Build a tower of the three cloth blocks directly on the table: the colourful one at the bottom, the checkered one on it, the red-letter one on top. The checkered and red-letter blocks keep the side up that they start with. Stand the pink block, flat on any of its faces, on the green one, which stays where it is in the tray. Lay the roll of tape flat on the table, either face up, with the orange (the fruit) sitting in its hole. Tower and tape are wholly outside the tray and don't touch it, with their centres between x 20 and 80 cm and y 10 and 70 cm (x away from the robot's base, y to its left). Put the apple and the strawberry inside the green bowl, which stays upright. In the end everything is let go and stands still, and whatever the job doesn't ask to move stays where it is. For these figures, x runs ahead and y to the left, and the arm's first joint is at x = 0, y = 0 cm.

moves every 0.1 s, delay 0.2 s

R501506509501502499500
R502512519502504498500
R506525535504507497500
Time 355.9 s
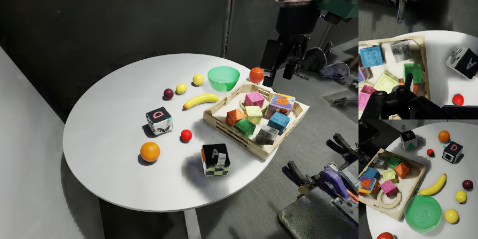C547 R556573340493597478420481444088e631457273

R511535549505510495500
R515545563506514494500
R517552572507516493500
R517555577508517493500
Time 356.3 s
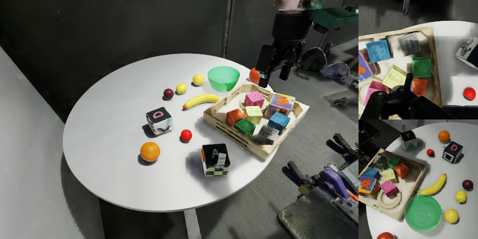C547 R559581351493598483415486449088e627459279

R516557577508517493500
R513553571507515494500
R511550566507514495500
R508543556506512496500
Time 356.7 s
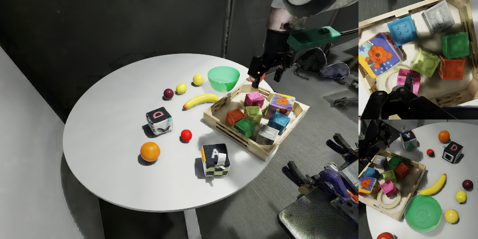C547 R564597371497600493407494463088e620463294

R506537548505510497500
R505530534503507498500
R505524524503505498500
R504515515502503498500
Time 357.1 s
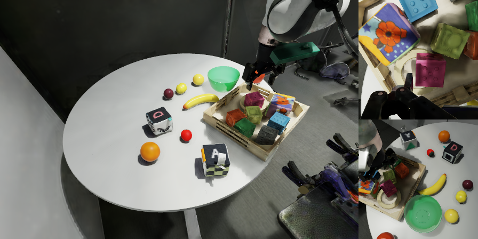C547 R567609385499600498404498473088e614469305

R502507510501502499500
R501501507
R501499506
R502499506
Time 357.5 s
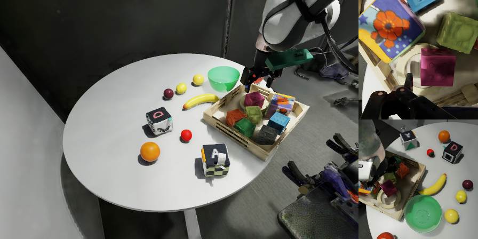C547 R567613387499600499403499474088e612472309

R502499505
R502500504
R502500503
hold
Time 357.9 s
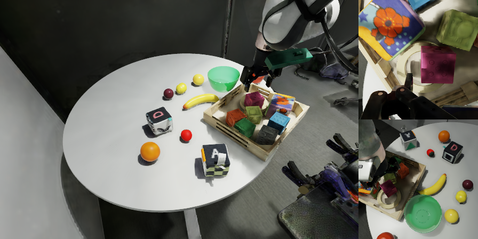C547 R567613388499600500403499475088e612472309

hold
hold
R499500498
R499500498
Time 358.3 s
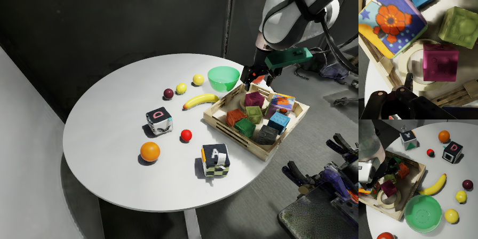C547 R568613389500600500403500475088e612472309

R499500498
hold
hold
hold
hold
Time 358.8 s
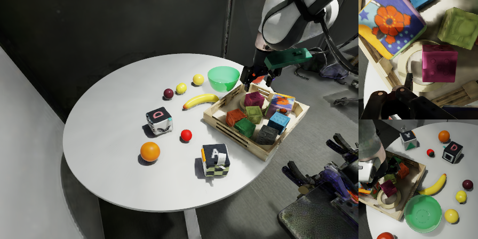C547 R567613388500600500403500475088e612473310

R500507502
R499515504
R498524504
R498532504
R497533505
R497532505
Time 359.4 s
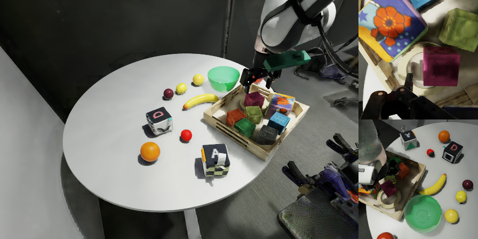C547 R568617388501600499403500475088e610475312

R499525503
R500520500
R500512500
R499505501
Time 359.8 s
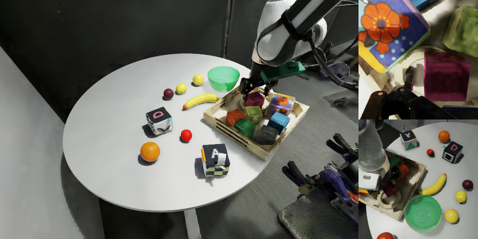C547 R568626388501600498403501475088e608479316

R499501502
R499500502
R499500502
R499500502
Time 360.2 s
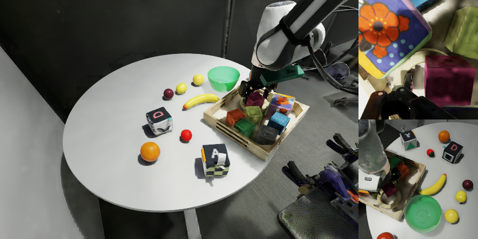C547 R568628388501600498403501475088e607480317

hold
hold
R501501498
R500501497
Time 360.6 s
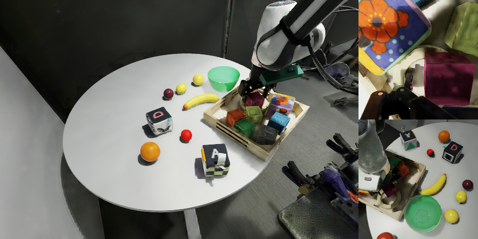C547 R568627389500600500403500475088e607480317

R500500498
hold
hold
hold
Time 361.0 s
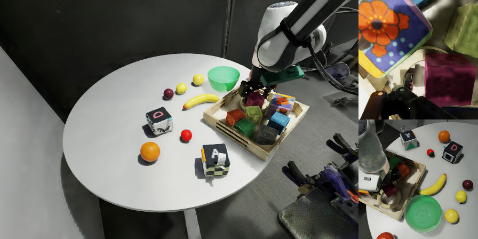C547 R568628388500600500403500476088e607480317

hold
hold
hold
hold
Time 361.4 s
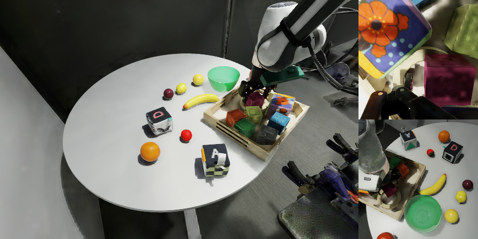C547 R568628388500600500403500476088e607480317

R500499500500501499460
R500499500500501499460
R500499500500501499460
R500499500500501499460
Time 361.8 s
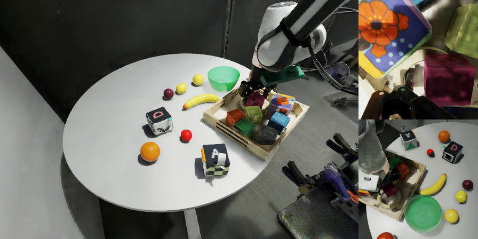C547 R568628388500600500403500475077e607480317

R500499500500501499460
R500499500500501499460
R500499500500501499460
R501500499500501499460
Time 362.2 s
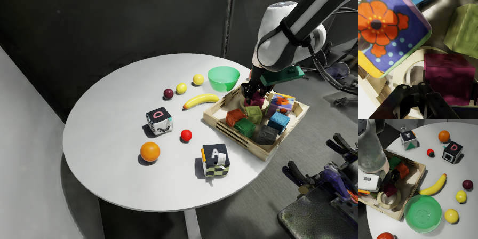C547 R568628388500600500403500476048e607480317

R501500500500500499460
hold
hold
hold
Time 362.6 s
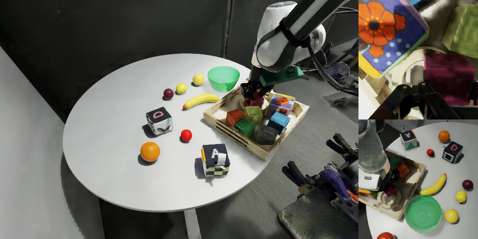C547 R567628388500600500403500476048e607479316

hold
R502490498
R502481496
R501463494
R499447491500498500490
R492438477501493500490
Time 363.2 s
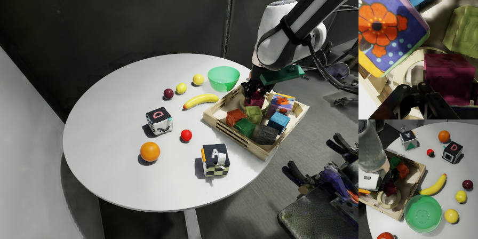C547 R568625388500600499403500476048e608477314

R485434463501489500490
R476456447501484500490
R470479436501481501490
R471502436500481500490
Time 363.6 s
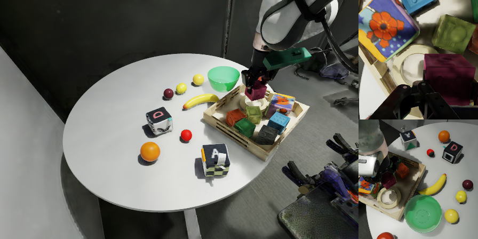C547 R563607382500600500405500469048e612470305

R474515441500481500490
R479518455501483501490
R483517464502485502490
R488512474502488502490
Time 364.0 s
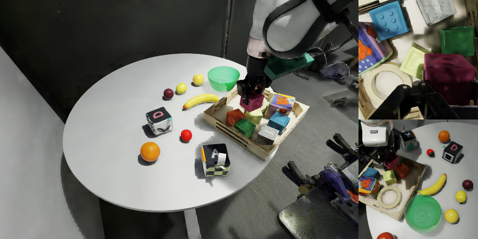C547 R553609363502600498411501454048e612466297

R491509480502490502490
R494505489502493502490
R496503496502495502490
R497501501502496502490
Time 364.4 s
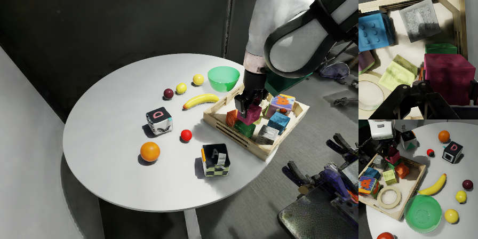C547 R551612355502600498415500447048e611466296

R498500502502496502490
R498500502502496502490
R498500502502497502490
R499500501502497502490
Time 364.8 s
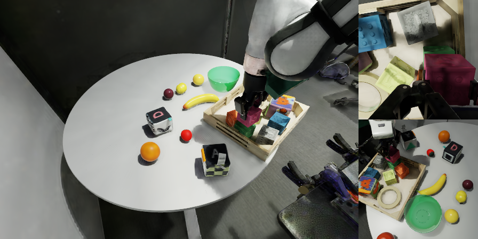C547 R550612354502600498416500445048e610466296

hold
hold
hold
R501498501
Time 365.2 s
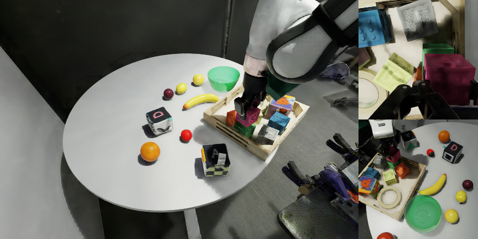C547 R550613354500600500418500443048e611466296

R501498501
hold
hold
hold
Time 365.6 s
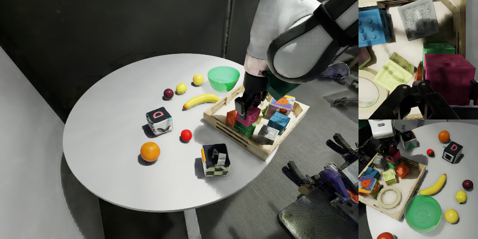C547 R550612355500600500418500443048e611466296

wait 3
R498506502
R496511504
R496516504
R496519504
R498520502
R500519500
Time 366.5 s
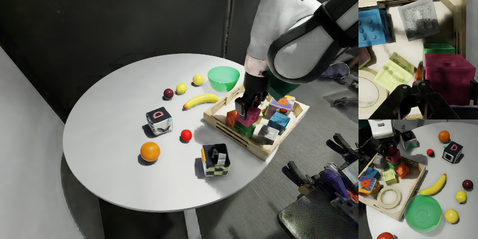C547 R550614355500600500418500443048e610467297

R499515501
R499511501
R498508503
R498506503
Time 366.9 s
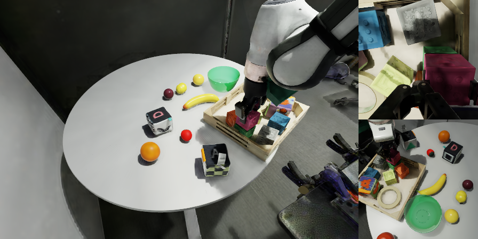C547 R550617354500600500418500443048e609468298

R498506503
R498506503
R498506503
R498505503
R498503503
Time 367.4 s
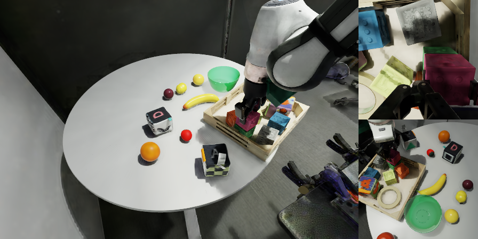C547 R550618354500600500418500443048e609468299

R498501503
R498500502
R499499501
hold
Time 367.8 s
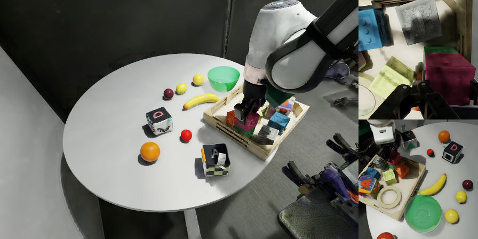C547 R550619355500600500418500443048e608469299

hold
hold
R500500498500500499540
R500500498500500499540
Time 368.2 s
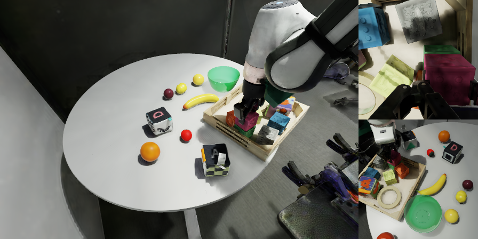C547 R550618355499600500418500443048e608469300

R500500498500500500540
R500500499499500500533
R501500500499500500525
R501500500499500500515
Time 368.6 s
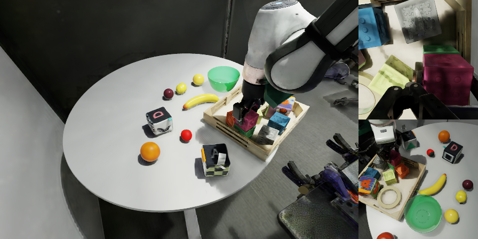C547 R550618355500600501418500443073e608469299

R501500499499500500507
hold
hold
hold
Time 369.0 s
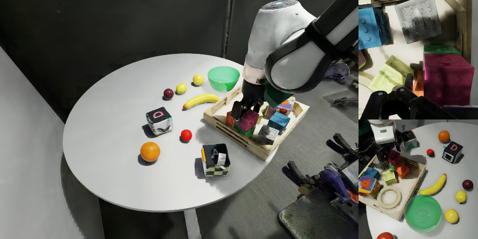C547 R550619355500600501418500443088e608469299

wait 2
R501490499
R502480497
R504462500
R505445503
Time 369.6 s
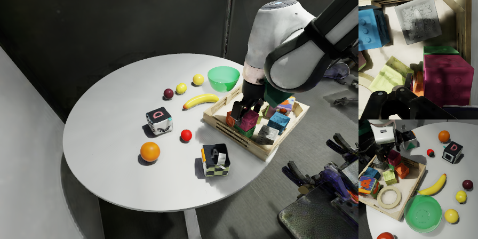C547 R550618355500600500417500444088e609468298

R513441524
R521444542
R529466561501501501500
R534487573
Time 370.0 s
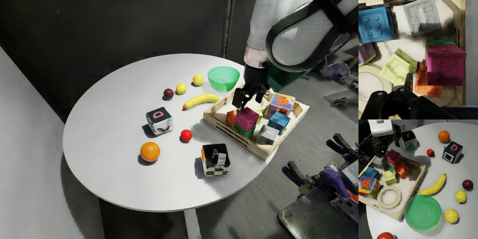C547 R551604360500600500418500443088e613465295

R535504577
R533515578
R530519579
R527520580
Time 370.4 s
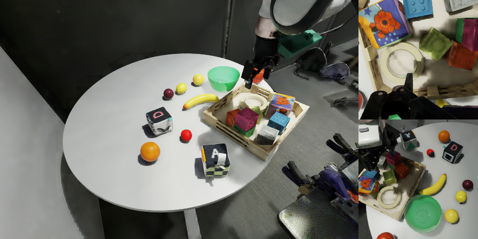C547 R563599382499600501417500445088e616466300

R527519582
R527518583499500500500
R526517582
R526517581
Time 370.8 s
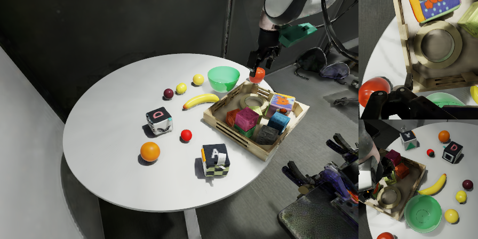C547 R574603405500600500416500445088e615474313

R522517575
R520517569500500500500
R515518559
R511519552
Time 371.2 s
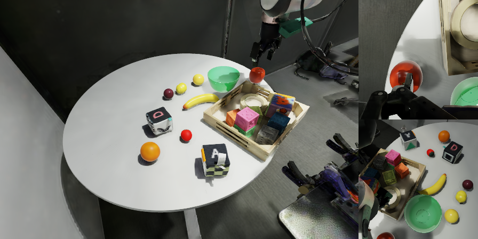C547 R583606426500600500416500446088e615484325

R507520538
R504520527
R501516517
R499510510
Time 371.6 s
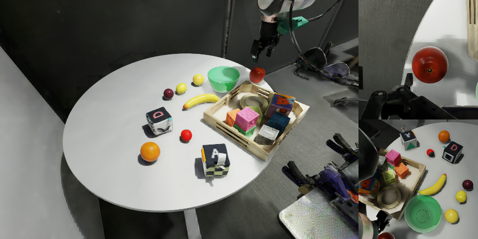C547 R586610438500600500416500446088e615493333

R498505507
R499502505
R499502504
R499502503
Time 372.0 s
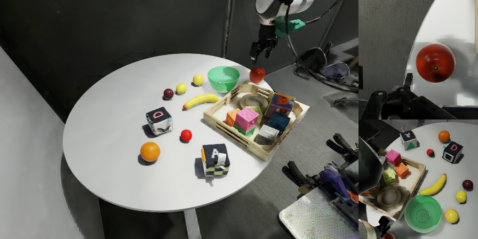C547 R586612440500600500416500446088e615496335

R500503502
R500503502
R500502501
hold
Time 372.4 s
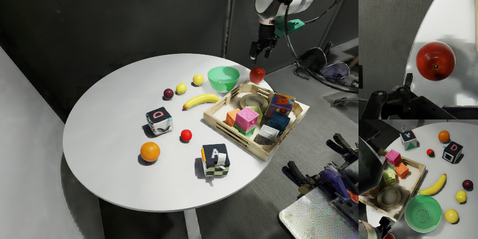C547 R586613440500600500416500445088e615497335

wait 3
R500506503
R500513506
R500523506
R500531505
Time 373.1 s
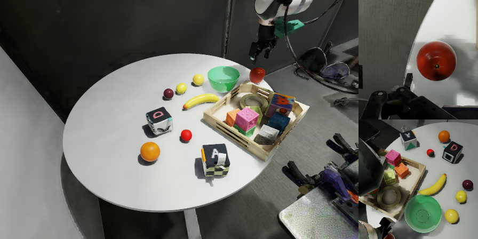C547 R586614441500600500416500445088e615498336

R500534505
R499533506
R499529506
R498525506
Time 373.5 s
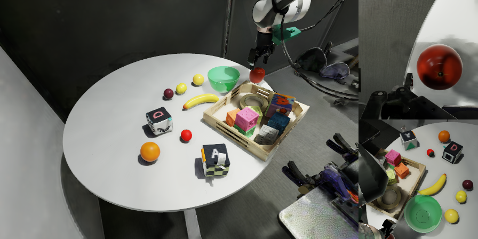C547 R586623441500600498416499445088e614503338

R499519503
R500515500
R500509500
R499504500
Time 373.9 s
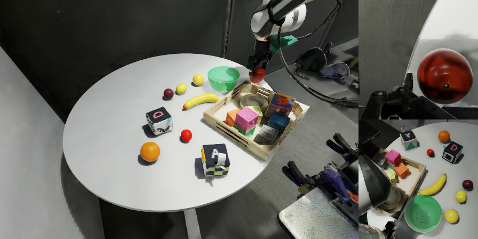C547 R587630441501600498416500445088e613506340

hold
hold
hold
R500501498
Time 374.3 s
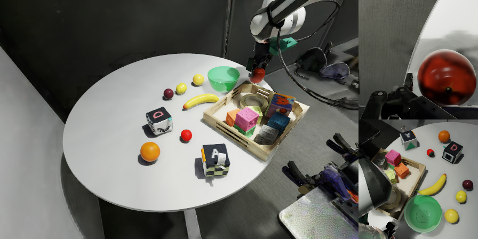C547 R587631441500600500416500445088e613507340

R500500497
R500499497
R499498498
R499498498
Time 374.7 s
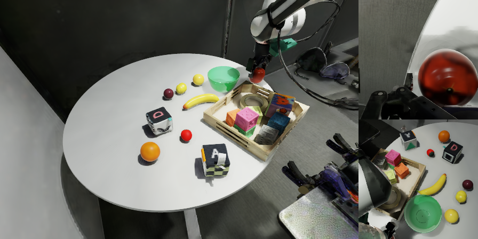C547 R587631441500600500416500445088e613507340

R500497499
R500497499
R501497499
R501498499
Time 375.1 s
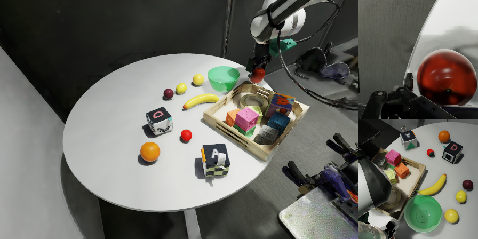C547 R586631441500600500416500445088e613507340

hold
hold
hold
hold
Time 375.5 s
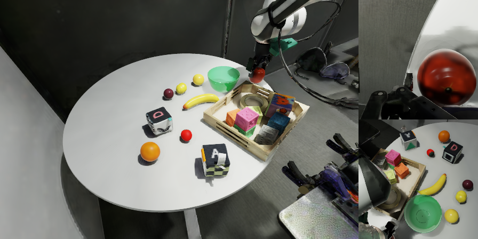C547 R587631441500600500416500446088e614506340

hold
R500500500500500500460
R500500500500500500460
R500500500500500500460
R500500500500500500460
